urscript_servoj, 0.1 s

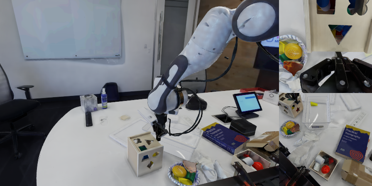R joints 46 42 -15 -114 22 153 94, 511 294 133, 0 0 -100, 99 16 0, 0. Camera -147 609 661, 90 -28 -35, -29 -96 3
servoj([0.8063, 0.7352, -0.2675, -1.9902, 0.3815, 2.6739, 1.6428])
rq_move(255)

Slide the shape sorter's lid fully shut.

servoj([0.7928, 0.6749, -0.2793, -2.0666, 0.3817, 2.6910, 1.6065])
rq_move(138)
